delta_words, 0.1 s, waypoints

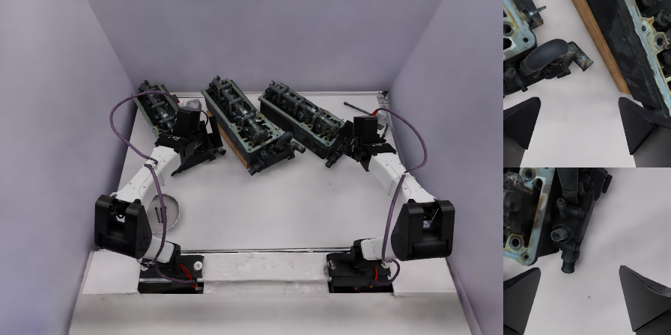R 346 822 540, 24 70 68, 87 16 -46, 87. L -158 790 548, 13 69 71, 96 -25 7, 86. Camera 963, 0 87 49, 100 1 0

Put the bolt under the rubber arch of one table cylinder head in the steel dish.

R right 18 up 1 away 30 tipaway 7 ccw 12 tipleft 1 close 1 L left 52 up 49 near 10 tipnear 2 ccw 8
